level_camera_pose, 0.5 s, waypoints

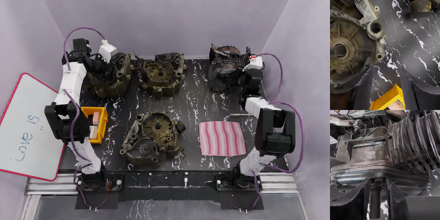R 354 782 675, 3 24 97, 98 19 -8, 24. L -270 749 635, 42 74 52, 77 0 -63, 40. Camera 949, 0 86 51, 100 0 0
R588695419503524597598519492024 L432687409542574552577500437040

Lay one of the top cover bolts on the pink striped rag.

R588696419503525597598519492000 L432687409542574552577500436040
